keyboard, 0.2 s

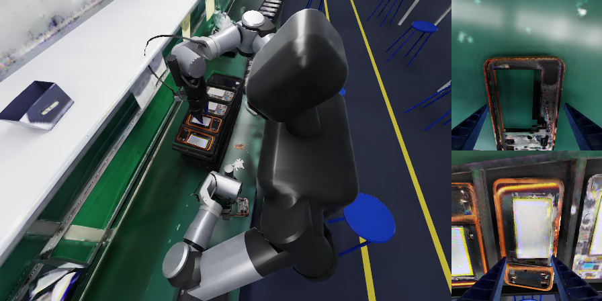R -105 619 555, 1 100 2, 31 -2 95, 56. L 3 861 209, 0 100 0, 1 0 100, 96. Camera 884, 0 86 52, 100 0 0

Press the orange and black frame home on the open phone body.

R> a1 x1
